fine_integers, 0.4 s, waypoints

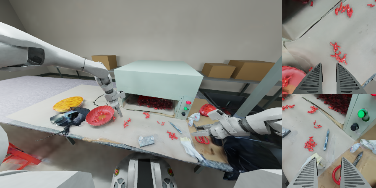R 225 -359 98, 46 33 -82, 58 -82 0, 72. L 388 205 100, 10 -14 -99, -81 -59 0, 42. Base. Camera -119 25 594, 87 0 -50, 0 -100 0
22548,-35903,9799,-27048,-8619,-8368,7193,38843,20516,9961,27187,-13852,2319,4220,0,0,0

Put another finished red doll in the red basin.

22544,-35905,9787,-27048,-8615,-8367,7153,38097,15320,8456,28143,-12415,2144,3997,-10,7,2
